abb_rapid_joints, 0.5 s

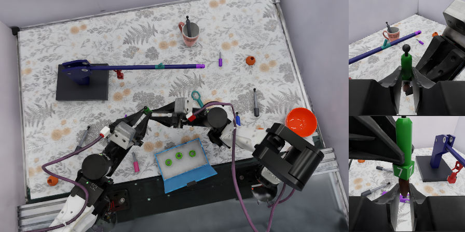R joints 42 101 34 80 -33 6, 262 60 185, 24 95 18, 97 -25 3, 14. L joints -41 52 26 28 4 0, 258 68 246, 72 -70 4, -70 -72 -1, 15. Camera 116 9 883, 18 -3 -98, -18 -98 0
T_ROB_R: MoveAbsJ [41.7,101.5,33.9,80.5,-33.4,6.1], vmax, fine, tool0;
T_ROB_R: g_MoveTo 14.2;
T_ROB_L: MoveAbsJ [-40.9,52.2,26.2,28.3,4.1,-0.2], vmax, fine, tool0;
T_ROB_L: g_MoveTo 14.5;

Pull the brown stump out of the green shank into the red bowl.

T_ROB_R: MoveAbsJ [44.2,101.6,33.8,80.1,-29.8,5.0], vmax, fine, tool0;
T_ROB_R: g_MoveTo 0.0;
T_ROB_L: MoveAbsJ [-40.9,52.2,26.3,28.3,4.2,-0.3], vmax, fine, tool0;
T_ROB_L: g_MoveTo 0.0;
